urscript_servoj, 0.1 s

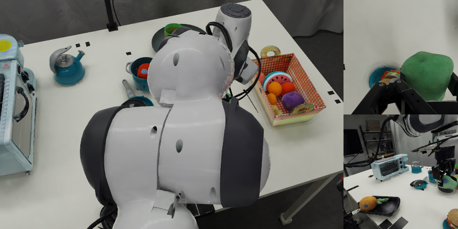R joints -5 25 -26 -106 15 130 63, 563 -309 152, 2 0 -100, 98 -20 2, 58. Camera 38 -3 926, 55 -16 -82, -28 -96 0
servoj([-0.0906, 0.4357, -0.4538, -1.8569, 0.2559, 2.2721, 1.1054])
rq_move(87)

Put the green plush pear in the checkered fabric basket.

servoj([-0.2312, 0.5680, -0.4507, -1.6328, 0.2940, 2.1489, 0.9591])
rq_move(203)
